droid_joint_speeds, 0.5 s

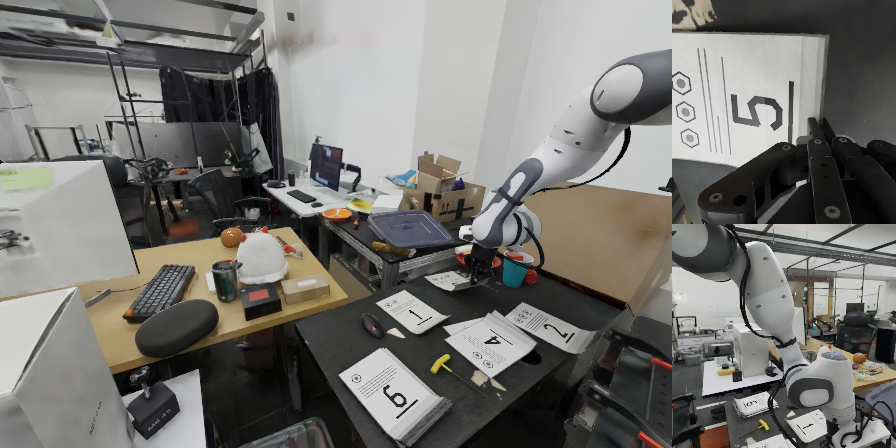R joints -30 59 0 -100 0 167 -99, 562 -321 73, 11 -5 -99, -92 37 -12, 3. Camera 241 588 615, 72 -60 -36, -64 -77 0

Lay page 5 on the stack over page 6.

[0.03, -0.42, 0.00, -0.04, 0.00, -0.38, 0.01, 1.00]
